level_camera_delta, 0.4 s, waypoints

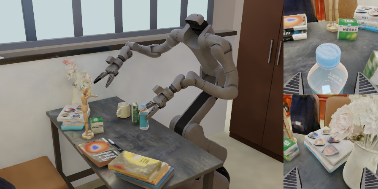R -297 660 2026, -54 57 -61, -75 0 66, 119. L 9 774 1735, -75 59 -30, -37 0 93, 101. Camera 868, 0 34 94, 100 0 0

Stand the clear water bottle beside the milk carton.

R500500500500500500501 L507494502500498500503
